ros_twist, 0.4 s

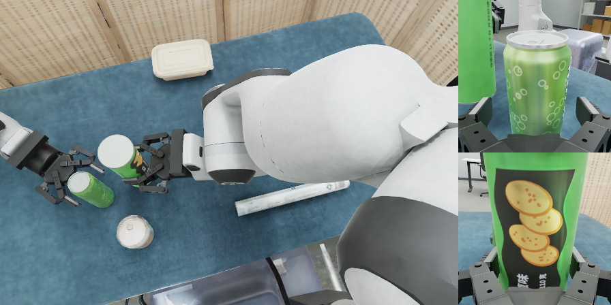R 442 179 147, 19 96 -20, 98 -18 10, 63. L 429 300 80, -62 -75 -25, -77 64 0, 85. Camera 165 -6 776, 39 -6 -92, -18 -98 -1

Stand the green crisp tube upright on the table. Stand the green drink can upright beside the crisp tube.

right_twist: {linear: {x: -0.006, y: 0.002, z: -0.074}, angular: {x: -0.01, y: 0.03, z: -0.01}}
right_gripper: {position: 0.023}
left_twist: {linear: {x: 0.051, y: 0.061, z: 0.084}, angular: {x: 0.20, y: -0.07, z: 0.10}}
left_gripper: {position: 0.085}
